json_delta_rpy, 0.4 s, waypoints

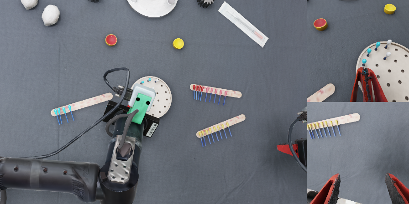R 256 -262 126, 7 19 -98, 15 -97 -18, 49. L 376 65 48, 72 -27 -64, -35 -94 0, 4. Camera 300 191 719, 9 -24 -97, -3 -97 24

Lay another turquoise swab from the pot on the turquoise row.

{"right": {"position": {"x": -0.3, "y": -0.5, "z": 0.2}, "rotation": {"roll": 0.0, "pitch": 0.0, "yaw": 0.2}, "grip": 0.51}, "left": {"position": {"x": -1.0, "y": 7.4, "z": 30.1}, "rotation": {"roll": 0.3, "pitch": 4.1, "yaw": 1.6}, "grip": 0.00}}
